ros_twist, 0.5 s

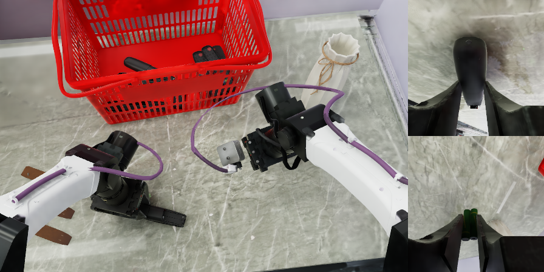R 366 -153 101, 24 22 -95, 88 35 31, 19. L 250 143 22, -1 -7 -100, 97 -26 1, 32. Camera 14 0 870, 44 0 -90, -1 -100 0

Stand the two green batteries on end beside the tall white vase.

right_twist: {linear: {x: 0.076, y: -0.061, z: -0.103}, angular: {x: -0.24, y: 0.21, z: 0.26}}
right_gripper: {position: 0.013}
left_twist: {linear: {x: 0.000, y: 0.000, z: 0.000}, angular: {x: 0.00, y: 0.00, z: 0.00}}
left_gripper: {position: 0.000}
